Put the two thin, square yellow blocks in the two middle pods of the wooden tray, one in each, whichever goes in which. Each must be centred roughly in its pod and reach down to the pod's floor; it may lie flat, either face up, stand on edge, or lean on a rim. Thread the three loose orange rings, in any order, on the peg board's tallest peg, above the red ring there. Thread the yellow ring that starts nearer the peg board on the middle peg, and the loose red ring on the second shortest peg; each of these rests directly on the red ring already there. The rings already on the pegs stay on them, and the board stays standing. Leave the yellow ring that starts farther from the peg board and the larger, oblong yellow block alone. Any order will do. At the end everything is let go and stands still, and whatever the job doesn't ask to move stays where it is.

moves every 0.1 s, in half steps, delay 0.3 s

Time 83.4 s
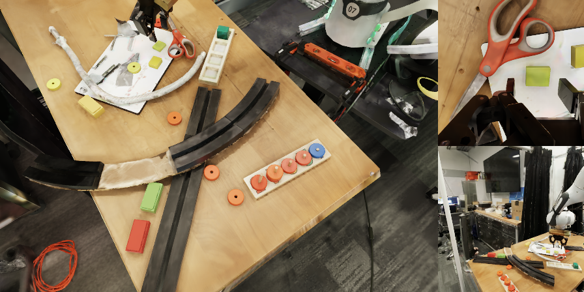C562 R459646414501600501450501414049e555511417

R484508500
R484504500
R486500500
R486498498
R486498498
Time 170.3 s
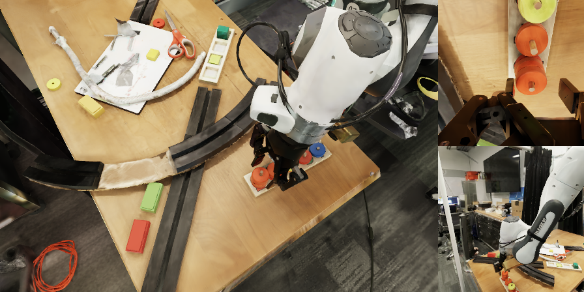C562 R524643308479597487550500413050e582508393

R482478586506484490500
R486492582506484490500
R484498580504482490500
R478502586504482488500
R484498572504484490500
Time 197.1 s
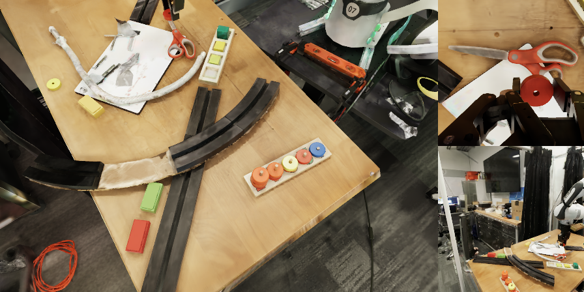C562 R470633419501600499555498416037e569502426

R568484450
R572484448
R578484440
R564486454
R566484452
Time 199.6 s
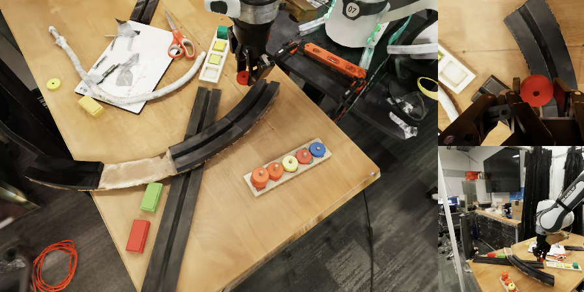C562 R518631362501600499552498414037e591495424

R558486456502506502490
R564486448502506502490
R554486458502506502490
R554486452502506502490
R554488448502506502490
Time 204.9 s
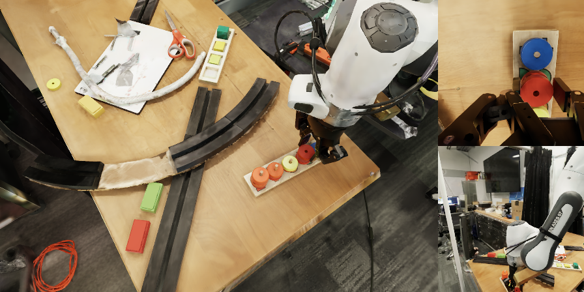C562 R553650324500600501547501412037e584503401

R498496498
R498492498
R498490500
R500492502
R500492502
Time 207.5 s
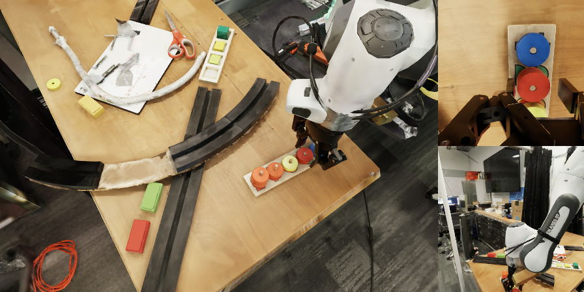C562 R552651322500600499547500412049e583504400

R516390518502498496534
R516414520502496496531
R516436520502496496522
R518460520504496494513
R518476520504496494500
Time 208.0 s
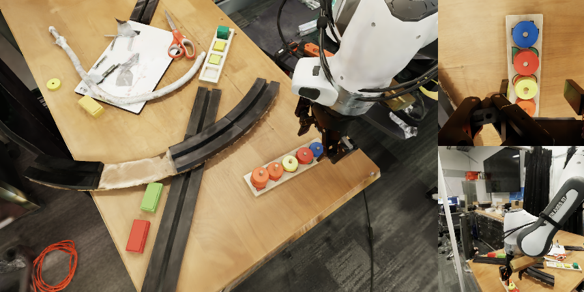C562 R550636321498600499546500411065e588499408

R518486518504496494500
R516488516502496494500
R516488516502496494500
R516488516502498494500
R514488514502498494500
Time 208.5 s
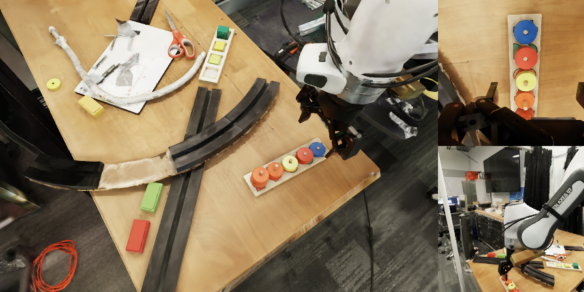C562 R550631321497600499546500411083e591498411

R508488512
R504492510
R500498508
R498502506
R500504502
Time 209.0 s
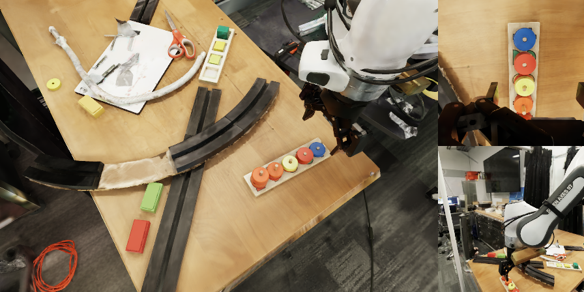C562 R552629322500600500547500412083e592497412

hold
hold
R498502496
R498502496
R498502496
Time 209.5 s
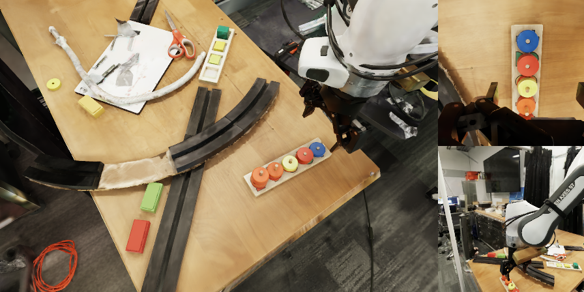C562 R553629324501600500547500412083e593497414

R498502496
R498502496
R498502496
R498502496
R498502496
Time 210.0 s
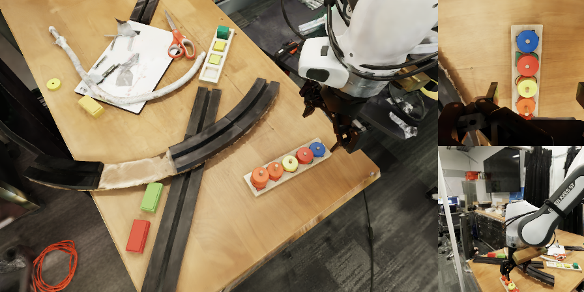C562 R553629324501600500547500412083e593497414

R498502496
R498502496
R498502496
R498502496
hold
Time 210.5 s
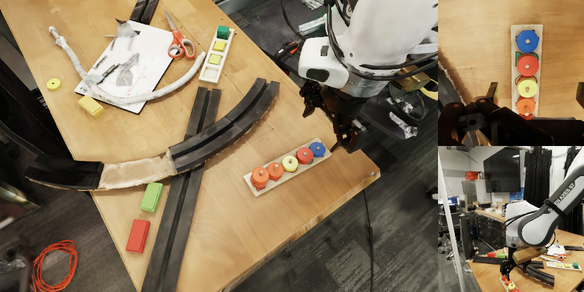C562 R553629324501600500547500412083e593497414

done
